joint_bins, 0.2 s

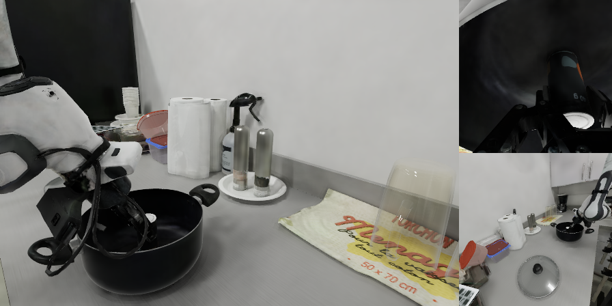R joints -42 33 20 -148 -4 206 -23, 495 -144 67, 46 0 -89, 1 100 0, 41. Camera 281 -612 397, 67 68 -30, 72 -69 2

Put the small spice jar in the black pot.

134 127 125 128 132 127 129 200
